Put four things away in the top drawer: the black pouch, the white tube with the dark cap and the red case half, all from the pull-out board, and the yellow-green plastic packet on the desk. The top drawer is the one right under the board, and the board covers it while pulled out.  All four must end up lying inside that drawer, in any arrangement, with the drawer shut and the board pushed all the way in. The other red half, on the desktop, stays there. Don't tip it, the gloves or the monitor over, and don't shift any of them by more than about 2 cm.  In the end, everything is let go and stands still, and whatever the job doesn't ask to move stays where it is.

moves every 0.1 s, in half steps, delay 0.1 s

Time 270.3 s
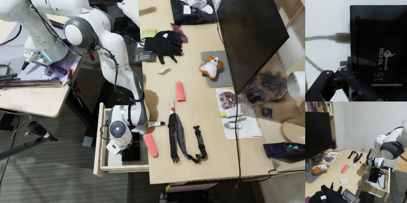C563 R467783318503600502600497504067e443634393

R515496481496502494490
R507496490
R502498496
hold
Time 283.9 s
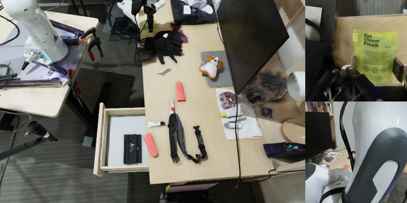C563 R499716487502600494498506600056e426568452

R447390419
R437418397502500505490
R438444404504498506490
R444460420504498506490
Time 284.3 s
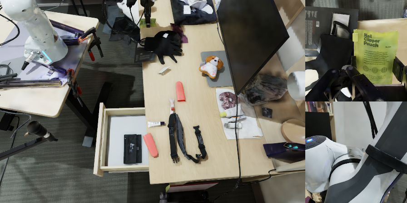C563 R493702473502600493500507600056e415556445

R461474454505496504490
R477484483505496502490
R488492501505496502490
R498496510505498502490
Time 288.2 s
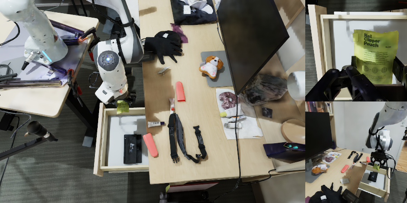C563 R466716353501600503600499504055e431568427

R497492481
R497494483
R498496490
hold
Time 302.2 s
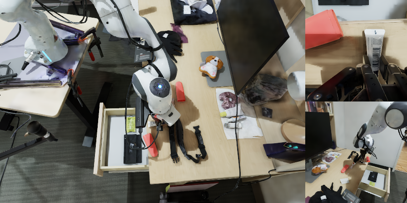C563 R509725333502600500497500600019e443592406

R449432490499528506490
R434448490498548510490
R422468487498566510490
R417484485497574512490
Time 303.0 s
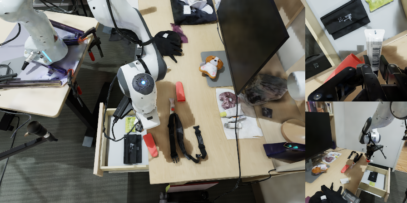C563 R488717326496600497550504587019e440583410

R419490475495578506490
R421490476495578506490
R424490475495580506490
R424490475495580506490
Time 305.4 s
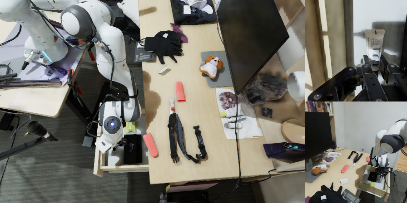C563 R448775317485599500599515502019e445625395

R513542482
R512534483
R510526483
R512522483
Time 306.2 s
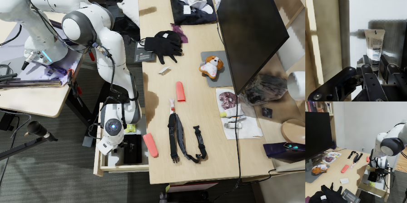C563 R448780315486599499599514503019e444630394

R504508495
R503504497
R502500501
R501496503
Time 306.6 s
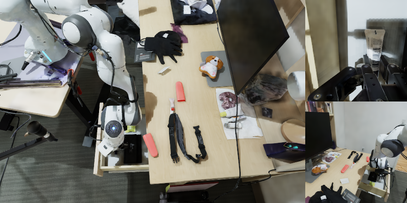C563 R449781314487599499599513503019e443631393

R499496502
R498496504
R498496504
R498496504
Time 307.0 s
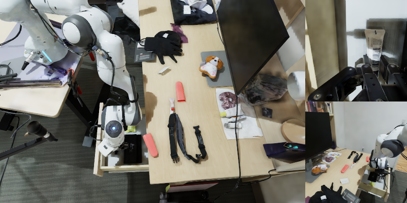C563 R449781314487599499599513503019e443632393

R498496504
R498496504
R498496504
R498496504501500503516
R498494504501500503516
R507466503501498503516
R514436504501498503508
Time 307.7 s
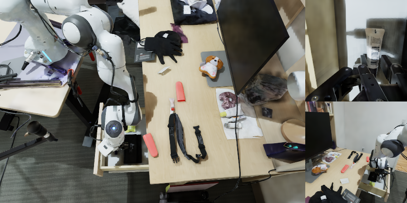C563 R450781314487599499599513503035e444630393

R525388507
R530348511
R528322517
R521308522505500502500
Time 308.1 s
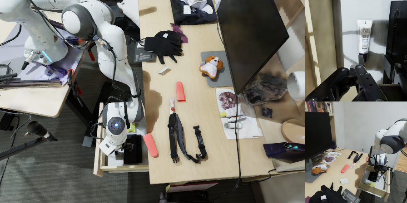C563 R456765312487599496599513503035e445620398

R506306527505502502500
R492308527505502502500
R485312528507502503500
R483314528507502503500
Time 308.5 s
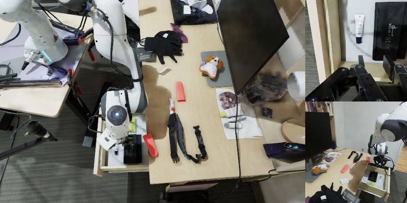C563 R458737312487599497599513503035e445601405

R503322541506500501533
R524328555504500500533
R563370585505500498530
R594408608504498495520
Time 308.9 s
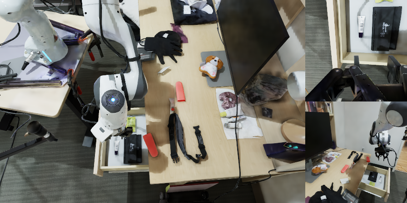C563 R462712316487599498599513503058e441586414

R615452620504498495510
R621478620502498496500
R620490613
R624494609501498498500
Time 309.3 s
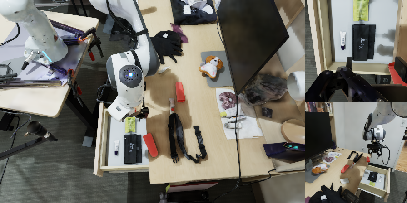C563 R481707335491600499600509504068e440579425

R631494605502498496500
R636492598500498496500
R638494597500498496500
R639496595500498496500
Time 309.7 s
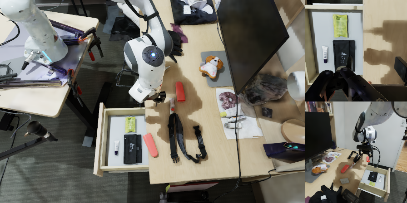C563 R501707353495600500600505505068e440580433

R641502596499498497500
R642506594499498497500
R641514592499498497500
R640522589499496497500
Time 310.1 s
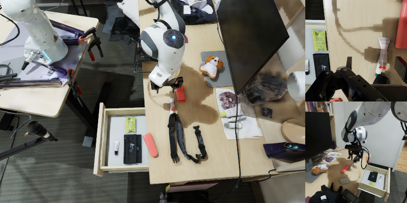C563 R521706369499600501600501506068e442584437

R616548570
R593574553
R560584527
R540586509
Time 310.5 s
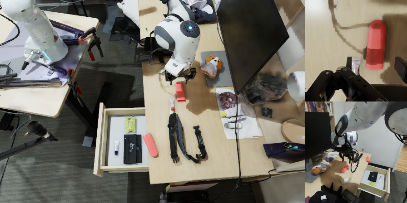C563 R534712381500600500600500507068e445592440

R527562494
R525536489
R524516491
R523506497
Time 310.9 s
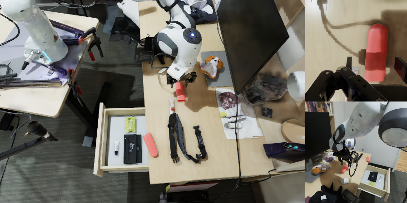C563 R535719380498600500600502507068e448598439

R522504501
R519506502
R513508501
R507508499
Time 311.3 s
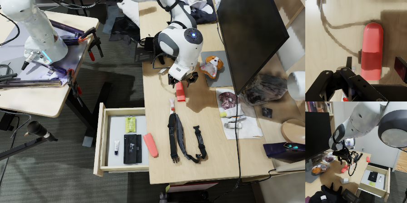C563 R537719380500600500600500507068e448599438

R503506499
hold
hold
R498498504
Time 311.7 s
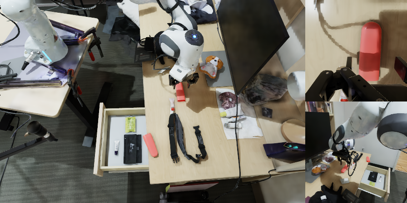C563 R538720380500600500600500507068e449600438

R497496501
R497498501
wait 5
R498512499
R498526499
R498538499
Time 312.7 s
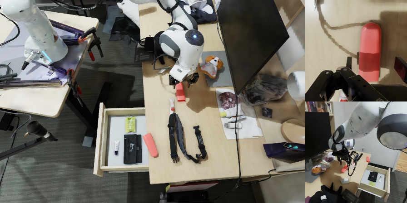C563 R538720380499600501600501507068e449601438

R501546498
R503544497
R510540493
R514534493495498496500
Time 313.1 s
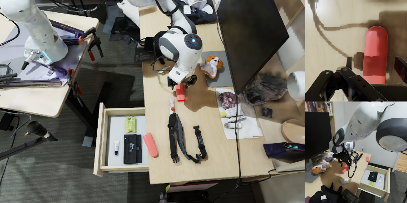C563 R536726381497600502600503506068e450603437

R515530491496498494500
R514524493496498494500
R514520493496498494500
R514514493495498496500
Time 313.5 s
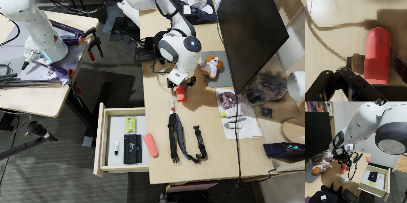C563 R536729381498600502600502506068e450605437

R514510493495498496500
R512508492
R512508492
R510508492
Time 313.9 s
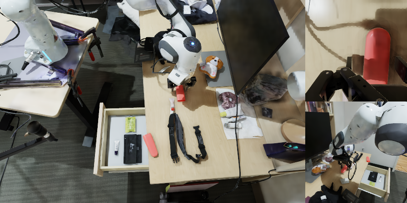C563 R537729381498600501600502507068e450606437

R510508493
R507506494
R503504497
hold
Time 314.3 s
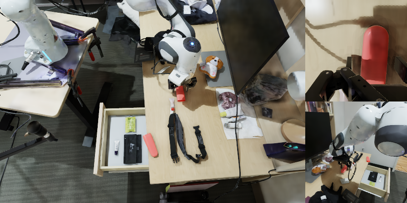C563 R538730380500600499600500507068e450606437

hold
hold
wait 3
R500498500502500501460
R500500500502500501460
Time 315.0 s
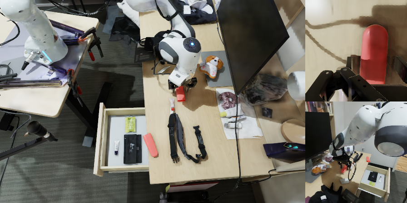C563 R538730380500600499600500507065e450607437

R499498502502500501460
R497498501502500501460
R497498503502500501460
R497500503502500501462
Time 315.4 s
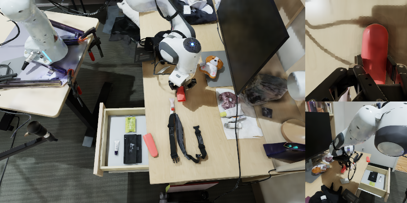C563 R538730380500600500600500507039e451607437

R497498503502500501462
R497498503502500501462
hold
hold
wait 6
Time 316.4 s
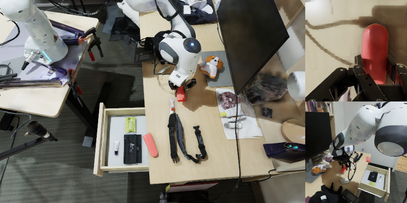C563 R538730380500600500600500507039e450607437

hold
hold
hold
R498468499
R496438498
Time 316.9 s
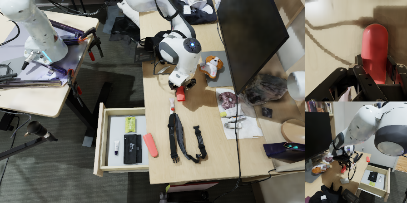C563 R538730380500600501600500507039e450605436

R457412483
R413398465498500505490
R362422451496500509490
R328450444495500511490
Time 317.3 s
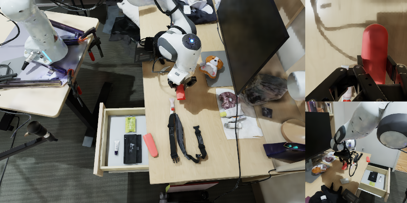C563 R533719375500600502600500506039e448597437

R311474443495500511490
R306486439493500510490
R309488438491500509490
R316486437492500507490
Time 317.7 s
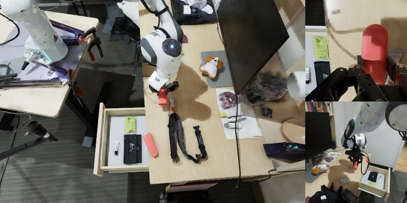C563 R506718366494600503600506505039e443586437

R320482437490500507490
R324480434491500505490
R326480433491500505490
R327480431491502505490
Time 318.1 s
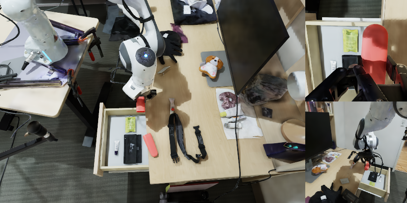C563 R479718357488599502599511505039e440579434

R343514434492502503490
R360546437492502503490
R407594449493500501490
R446632460491500500490
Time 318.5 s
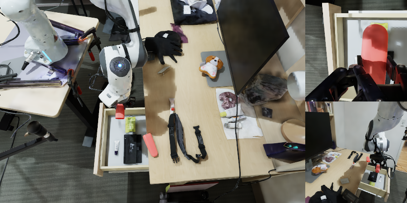C563 R457724351486599504599514503039e439579429

R474662464489498500490
R487680461488498501490
R485684456488498503490
R478682451488498503490
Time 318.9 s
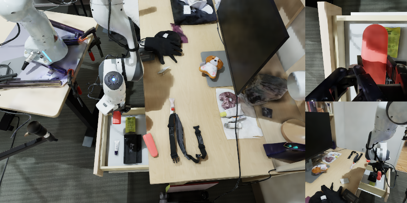C563 R454747353487599505599512503039e445591420

R473662448488498503490
R471644447488498503490
R477612448487498501490
R483588451487498501490
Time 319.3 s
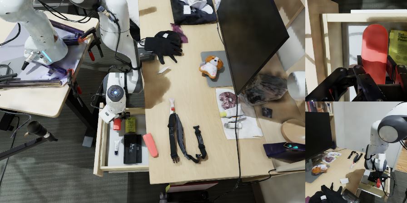C563 R450769352486599505599514503039e449608413

R488566453487498501490
R491550457488498501490
R493542457488498501490
R492538459488498501490
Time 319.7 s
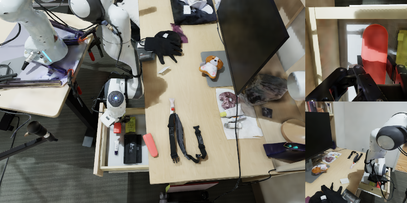C563 R449777351486599504599513503039e450616410

R491530461488498501490
R489522462488498501490
R489514462488500501490
R489508462488500501490
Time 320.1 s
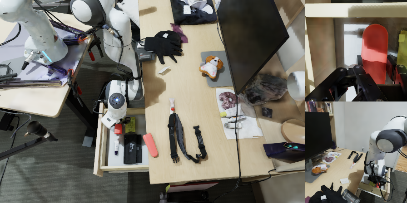C563 R450779351486599504599513504039e450619410

R487506461488500501490
R486506463488500501490
R487506470490500502490
R489506480493498501490
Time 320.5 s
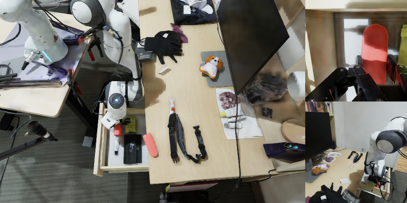C563 R449780348486599501599514503039e450620409

R497504488
R500500496
hold
R502496501
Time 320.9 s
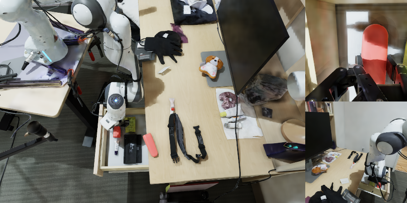C563 R448781346486599499599514503039e450622409

R502496501
R499496502
R499496502
R499496502
R499496502
R499496502
R499496502
R499496502500500500516
R499496502500500500516
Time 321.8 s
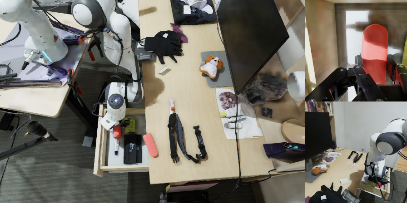C563 R448781346486599499599514503039e450622409

R501466503504506500516
R501436503507512499509
R503388508512520497500
R504348515517528497500
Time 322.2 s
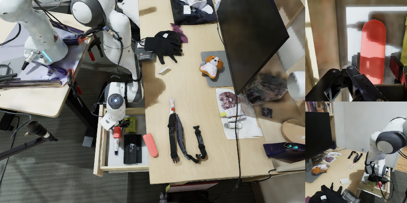C563 R449776344487599499599513501055e449616410

R495322520521536496466
R486310527526538496466
R434350521528540497469
R385392512530542496480
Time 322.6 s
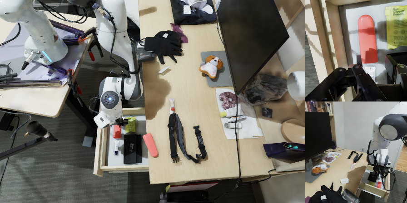C563 R449752342491599508599510486030e446600409

R344442500528540497490
R328476488528538497500
R343510484524534495500
R368532482523530493500
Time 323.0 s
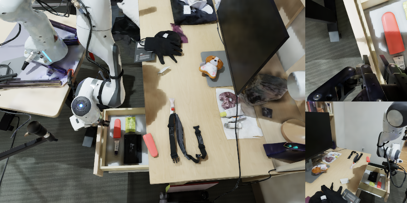C563 R424745339494598521594512468020e440592400

R419562490516520494500
R462590496511512496500
R497602501507504499500
R513604501
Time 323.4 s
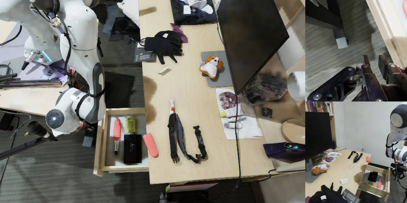C563 R413753338500596527591511460020e436596389

R521586498
R526568492501500498500
R532544488
R536528488501504494500
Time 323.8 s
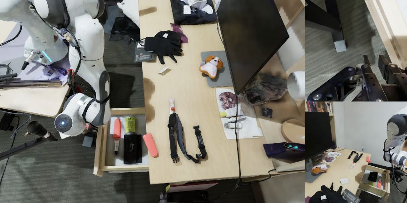C563 R416762340499596528592512462020e438604388

R538518489501506494500
R539514491501506494500
R546516495500502489540
R552518497502498486540
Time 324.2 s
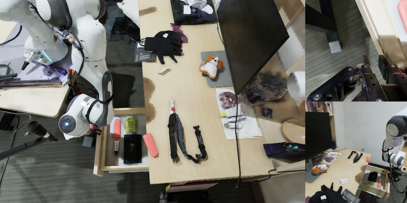C563 R421763339502596527592509462023e438605387

R578522498502486472537
R600526497502476461527
R614526496502472452517
R621526495502470451508
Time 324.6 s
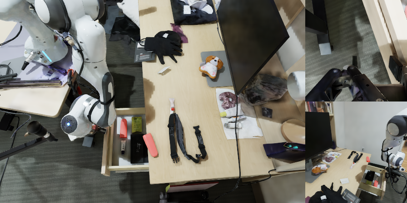C563 R430766340511595528596497473061e437605385

R621524495499480445500
R617524498497490439500
R616526500496498435500
R615526499496500435500
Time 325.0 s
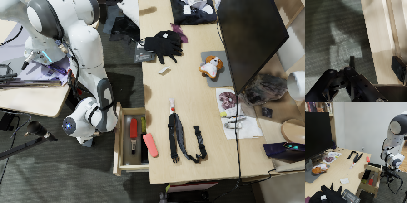C563 R445768340534590526594470482060e433607379

R613528498496502435500
R615528499496502435500
R620526497491502437500
R624526497488504440500
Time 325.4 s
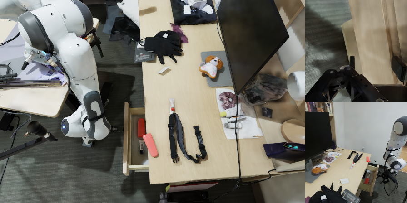C563 R459771340560577523580443484060e427612371

R633524496482506442500
R642522496480506443500
R642520496479506444500
R638518496478506446500
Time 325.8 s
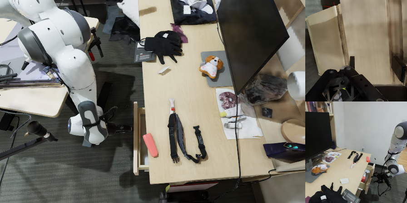C563 R476773340579560513562422490060e424620368

R621516495481506454500
R605514495485506460500
R592512495490504469500
R583510496494502475500
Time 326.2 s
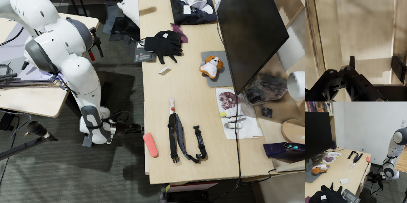C563 R491774340589546505546411498060e424629368

R580510497496502479500
R579510496497502481500
R571508497497502483500
R566510499498500484500
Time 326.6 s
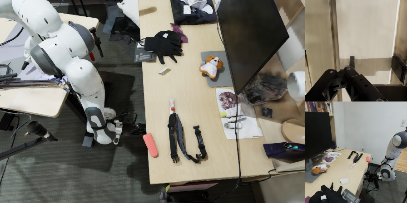C563 R501774339592539503539408501060e424634369

R548502500499500488500
R532496501501500492500
R519496502502500495500
R514498504502500495500
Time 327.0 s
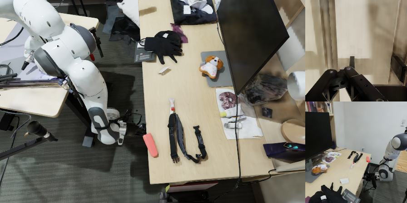C563 R505774338593536503536407502060e424637369

R513498506502500495500
R513498506504500495500
R513498506504500495500
R513498506504500495500
R511498505504500495500
